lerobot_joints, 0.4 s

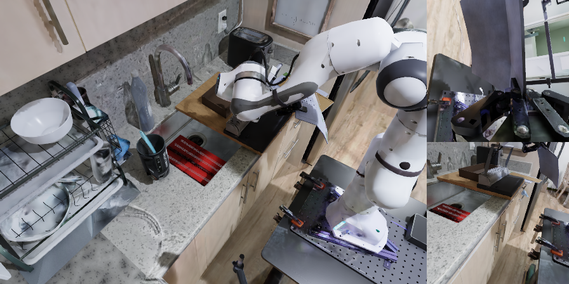R joints 12 4 -5 -123 -34 66 -103, 310 -122 401, -72 -58 -37, -45 -1 89, 3. Camera 157 654 1074, 38 -52 -77, -81 -59 0
{"j1.pos": 11.5, "j2.pos": 3.6, "j3.pos": -5.3, "j4.pos": -123.3, "j5.pos": -33.6, "j6.pos": 65.9, "j7.pos": -103.2, "grip.pos": 3}

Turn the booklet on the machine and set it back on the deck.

{"j1.pos": 0.8, "j2.pos": 13.5, "j3.pos": -15.3, "j4.pos": -101.8, "j5.pos": -12.0, "j6.pos": 55.7, "j7.pos": -94.7, "grip.pos": 0}
